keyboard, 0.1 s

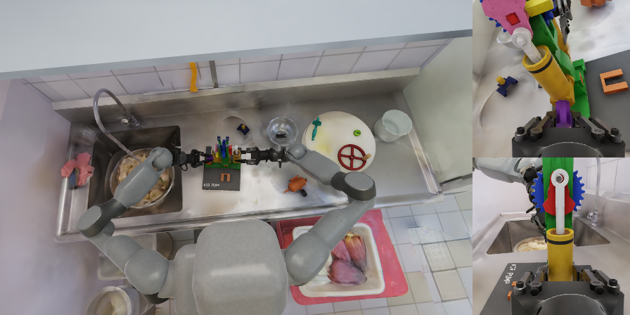R -16 1167 419, -96 28 3, 3 0 100, 38. L -152 1199 425, 71 66 24, -4 38 -92, 22. Camera 1285, -1 94 34, 100 2 0

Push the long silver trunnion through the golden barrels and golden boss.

R> a1 x38 L> x22
